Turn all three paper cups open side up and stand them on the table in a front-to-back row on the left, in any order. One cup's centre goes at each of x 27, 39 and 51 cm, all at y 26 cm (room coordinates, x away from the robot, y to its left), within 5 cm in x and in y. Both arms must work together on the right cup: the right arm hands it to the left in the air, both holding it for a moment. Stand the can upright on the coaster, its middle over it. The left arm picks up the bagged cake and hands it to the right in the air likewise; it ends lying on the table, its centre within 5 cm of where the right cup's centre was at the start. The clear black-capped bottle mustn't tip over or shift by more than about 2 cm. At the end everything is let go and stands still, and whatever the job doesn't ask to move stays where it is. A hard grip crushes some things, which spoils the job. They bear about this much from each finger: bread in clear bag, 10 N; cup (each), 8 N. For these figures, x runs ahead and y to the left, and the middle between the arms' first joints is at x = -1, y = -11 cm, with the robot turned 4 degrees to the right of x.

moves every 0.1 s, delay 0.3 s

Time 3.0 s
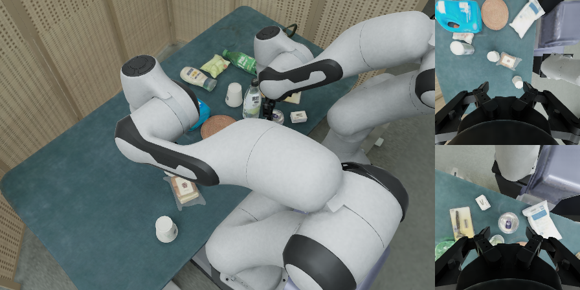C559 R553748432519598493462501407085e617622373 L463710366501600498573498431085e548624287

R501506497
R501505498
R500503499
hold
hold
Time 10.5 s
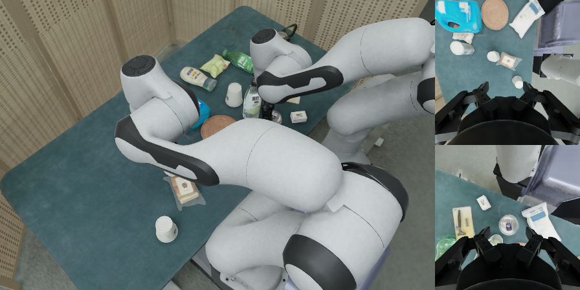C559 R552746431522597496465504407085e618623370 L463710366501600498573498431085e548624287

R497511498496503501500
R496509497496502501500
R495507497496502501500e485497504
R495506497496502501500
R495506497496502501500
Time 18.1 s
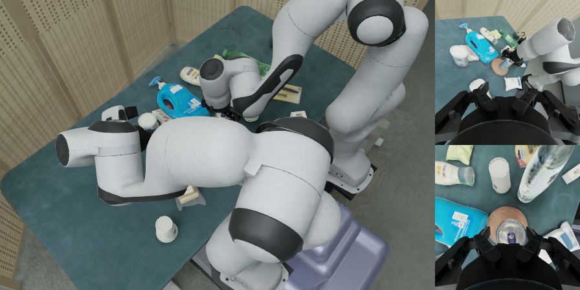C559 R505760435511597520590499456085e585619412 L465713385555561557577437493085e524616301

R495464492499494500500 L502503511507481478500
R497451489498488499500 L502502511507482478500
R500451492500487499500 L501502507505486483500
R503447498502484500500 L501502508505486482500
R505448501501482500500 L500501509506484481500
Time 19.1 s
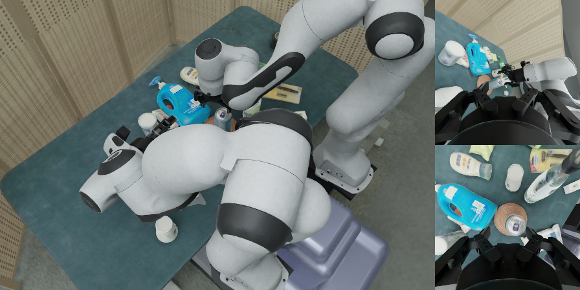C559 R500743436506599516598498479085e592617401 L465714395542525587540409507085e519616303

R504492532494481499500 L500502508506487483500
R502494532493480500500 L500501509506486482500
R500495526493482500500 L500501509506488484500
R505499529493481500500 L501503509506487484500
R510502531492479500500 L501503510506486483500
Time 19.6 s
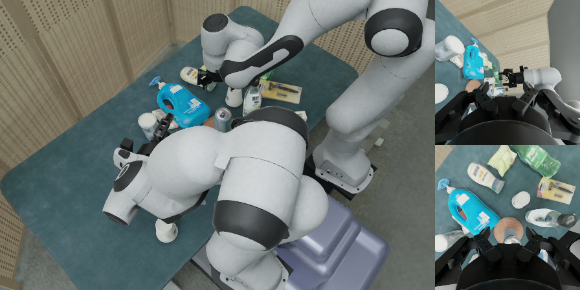C559 R502739453504599513600496504085e593617403 L465715398527511596520402506085e518616304

R511502524493482501500 L501504509505488485500
R517506523493481501500 L503504506504493489500
R521508521493480502500 L502503503502496493500
R519507515494482502500 L500501502502498495500
R522515512494484502500 L499501502502498496500
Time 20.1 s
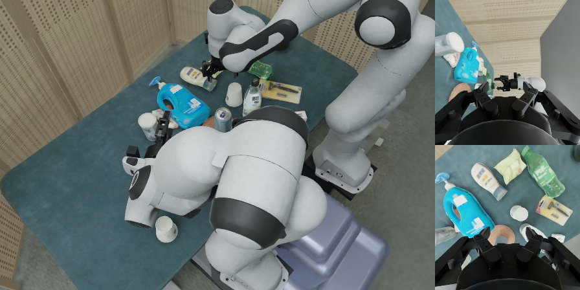C559 R506741466504600508596494526085e592617409 L465715401514502599503400502085e517616305

R522522509495485502500 L499501502502499497500
R519522504496488502500 L500502502
R515524500497492503500 L501502501
R510521497498495503500 L500502501
R507518496499496502500
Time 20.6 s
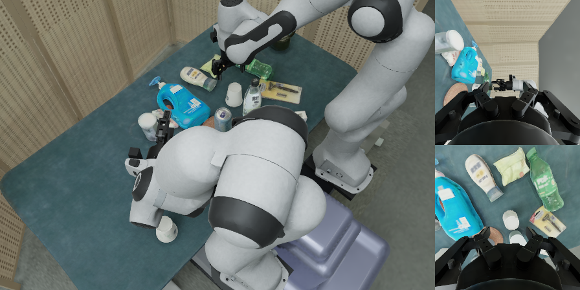C559 R514748473504600502590496544085e591618414 L465715401512500599500400500085e517616305

R506515496500496502500
R506510498501496502500
R506507499501497501500
R507505500501497501500
R506504500
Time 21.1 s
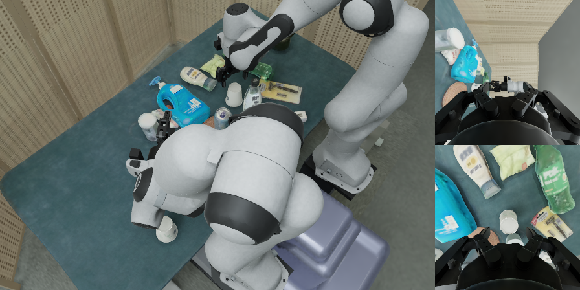C559 R516757473502600500589498546085e589620420 L465716401512500599499400500085e515616306

R505504500
R505505499
R505504499
R505501499
R504498500
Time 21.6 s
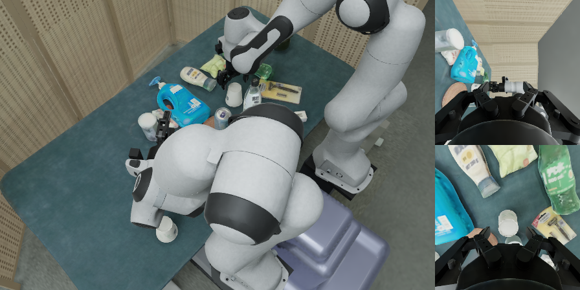C559 R517761473502600499588498547085e588621422 L465715401512499599499400500085e515616306

R504495500
R503494500
R503494500
R504494499
R504494499
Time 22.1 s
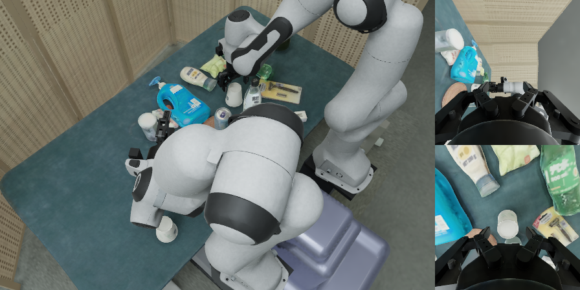C559 R517763473502600499588499547085e587621424 L465715401512499599499400500085e515616306

R504494499
R503494499
R502495498
R501497498
R500499498
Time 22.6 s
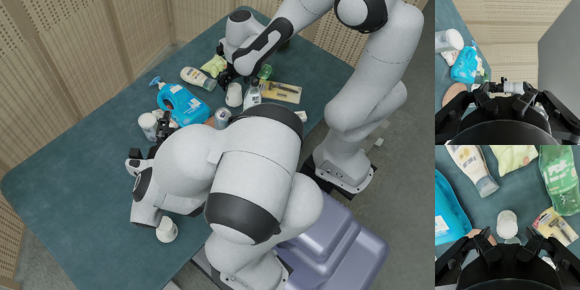C559 R518762473501600500588499547085e588621423 L465715401512499599500400500085e515616306

hold
hold
hold
hold
hold
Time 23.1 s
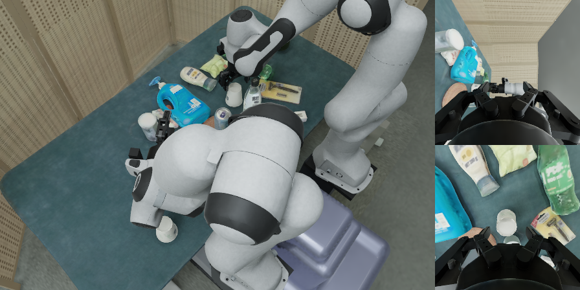C559 R518761473501600501588498548085e588620422 L465715401512499599500400500085e515616306

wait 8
R497506501
R496511502
R495514503
R493517505
R493515507501500501473
R494513508502500500473
R496510509502501500473
R497507509503502500488
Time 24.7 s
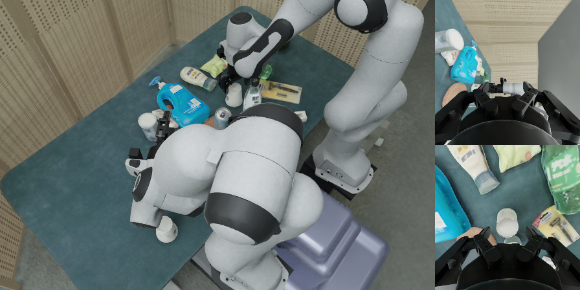C559 R518765471501600499587500549084e587621424 L465715401512499599500400500085e515616306

R497506509503502500500
R497505509503502500500
R497506508503501500500
R497507508503501500500
R497509508503501500500
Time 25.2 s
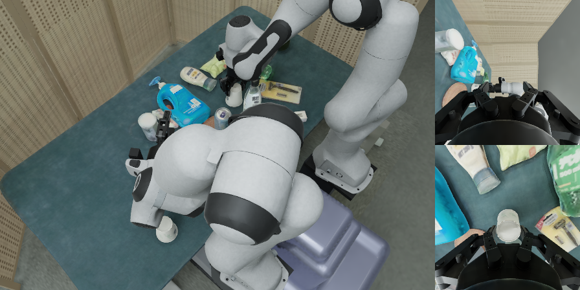C559 R517768471501600498587500549057e586623427 L465715401512500599499400500085e515616306

R497511508503502500500
R497514507503502500500
R497516507503502500500
R496518506503501500500
R497522506
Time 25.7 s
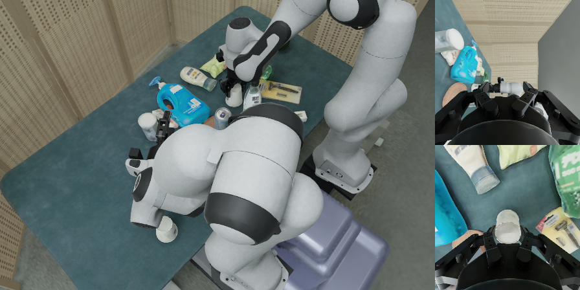C559 R518770472501600498587500549057e585624429 L465715401512500599499400500085e515616306

R497521506
R497520506
R497506505
R497492505
R497478505
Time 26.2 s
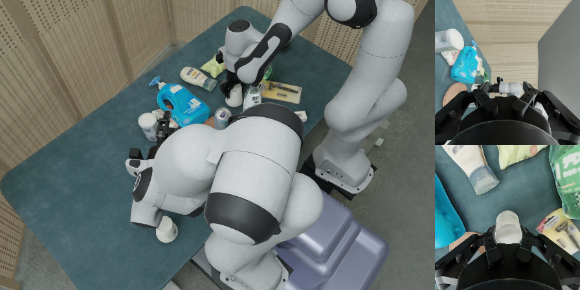C559 R518771472502600500587498550057e585624429 L465716401512500599500400500085e515616306

R497463505
R499462504
R501459504
R503461502502501500500
R499462497496505501500
R495462495491509503500
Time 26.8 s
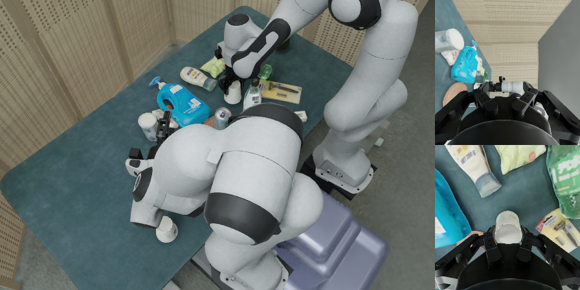C559 R516764473501600499588500548057e586622426 L465716401512500599500400500085e515616306

R490460493486512504500
R486459494484513505500
R485458493482514506500
R484458493482515506500
R484459493482515506500
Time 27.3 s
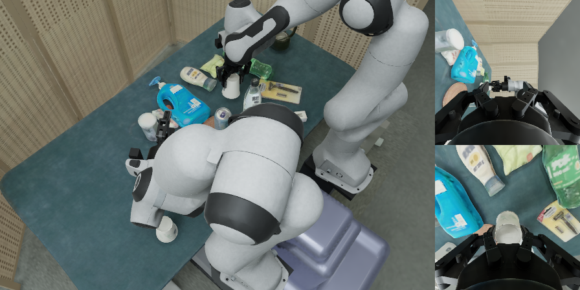C559 R513752470496599484592510537057e590620420 L465716401512500599500400500085e515616306

R485459493482515506500
R485459492481515506500
R486460492481516506500
R486461491481516505500
R486462489481517505500
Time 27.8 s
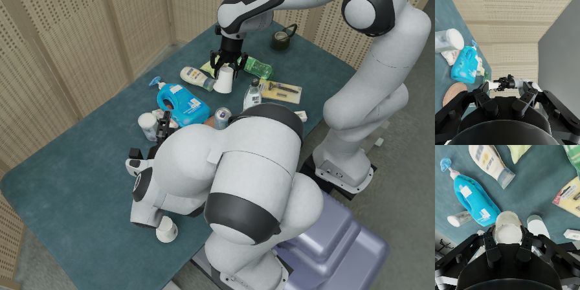C559 R505739465482590461596525514057e591619419 L465716401512500599500400500085e515616306

R485465486481517504500
R484466484480518503500
R483469482480518502500
R483471480480518502500
R483474479480517502500
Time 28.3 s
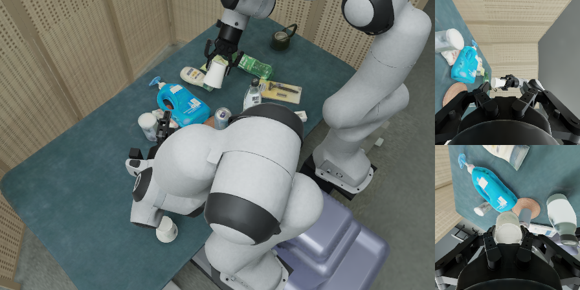C559 R497727460464574443593535487057e592619420 L465716401512500599500400500085e515616306

R483478476480517502500
R484482474479517502500
R485486471479517501500
R484488468479517501500
R484488466479516501500
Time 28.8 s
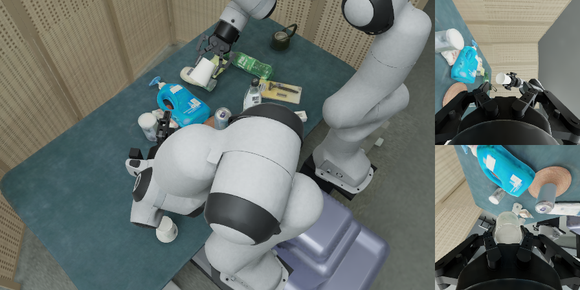C559 R487717452446552434584536459057e592619420 L465716401512500599500400500085e515616306

R484487465479516501500
R485487465479516500500
R485486466479515500500 L500492506
R486486466480515501500 L499485513
R486486467480515501500 L498475523
